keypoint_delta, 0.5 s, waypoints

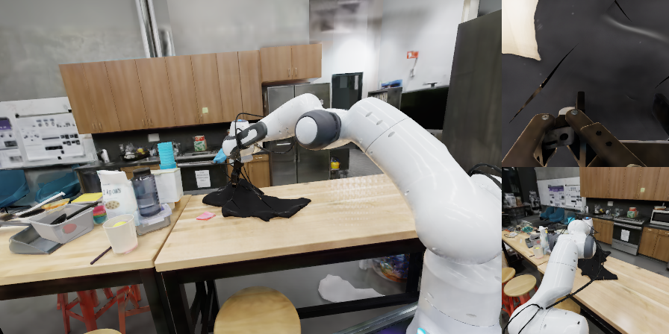R -114 342 1020, -19 95 27, 18 -23 96, 68. Camera 451, -2 25 97, 100 9 0

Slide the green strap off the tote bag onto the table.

R577443490513507471477497513
